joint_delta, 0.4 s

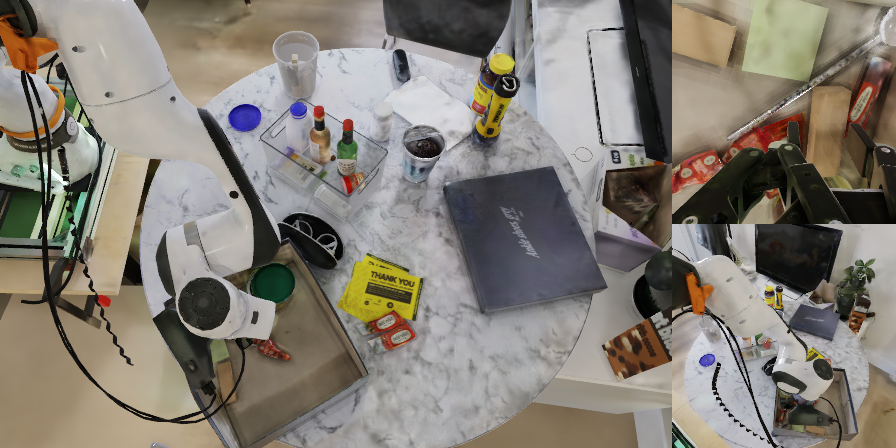R joints -14 41 -27 -117 37 137 -105, 386 -341 32, -11 20 -97, -58 79 23, 41. Camera 602 -595 974, -1 45 -89, 100 2 0

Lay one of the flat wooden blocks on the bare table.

R523495480487476500529499
